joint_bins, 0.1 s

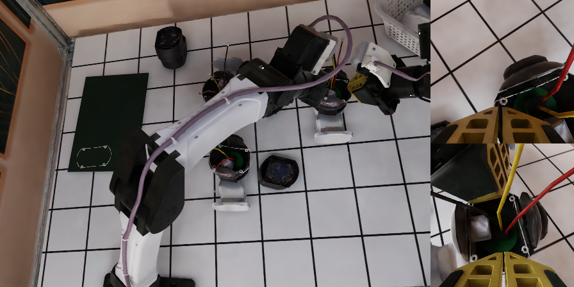R joints 10 108 72 -19 -46 -47, 418 -111 113, 26 78 -57, 95 -32 1, 0. L joints -39 123 102 -33 -5 -8, 440 -33 110, 51 -30 -81, -50 -87 0, 0. Camera -10 -20 877, 36 22 -91, 8 -98 -20

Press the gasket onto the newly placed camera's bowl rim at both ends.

128 128 128 128 128 128 0 128 128 128 128 128 128 0
